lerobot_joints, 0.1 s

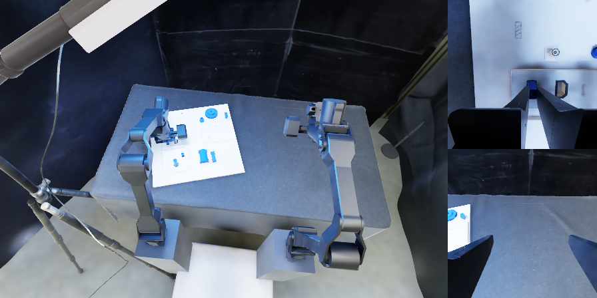R joints 1 71 74 -44 -1 1, 357 -246 286, 77 2 -64, 1 -100 -2, 86. L joints 5 111 76 -42 -2 -10, 399 292 35, 21 6 -98, 27 -96 0, 7. Camera -168 7 952, 51 3 -86, 8 -100 2
{"right_j1.pos": 0.7, "right_j2.pos": 70.6, "right_j3.pos": 74.4, "right_j4.pos": -43.6, "right_j5.pos": -0.5, "right_j6.pos": 0.8, "right_grip.pos": 100, "left_j1.pos": 5.0, "left_j2.pos": 111.2, "left_j3.pos": 76.0, "left_j4.pos": -42.2, "left_j5.pos": -2.4, "left_j6.pos": -10.3, "left_grip.pos": 8}

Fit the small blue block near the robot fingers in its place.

{"right_j1.pos": 0.7, "right_j2.pos": 70.6, "right_j3.pos": 74.4, "right_j4.pos": -43.6, "right_j5.pos": -0.5, "right_j6.pos": 0.8, "right_grip.pos": 100, "left_j1.pos": 5.0, "left_j2.pos": 111.3, "left_j3.pos": 76.0, "left_j4.pos": -42.1, "left_j5.pos": -2.4, "left_j6.pos": -10.3, "left_grip.pos": 34}
